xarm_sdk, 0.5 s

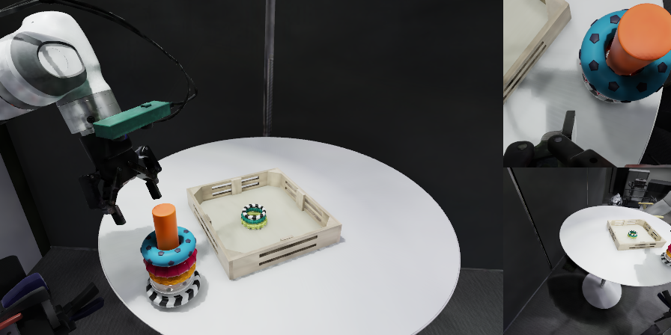R 392 10 164, 12 -38 -92, -95 -32 1, 88. Camera 187 -491 533, 61 63 -48, 72 -70 1
arm.set_servo_cartesian([392.1, 9.7, 163.5, 179.5, -23.2, -71.2])
arm.set_gripper_position(850)

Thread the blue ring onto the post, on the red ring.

arm.set_servo_cartesian([377.3, 24.5, 237.2, 180.1, -23.8, -70.6])
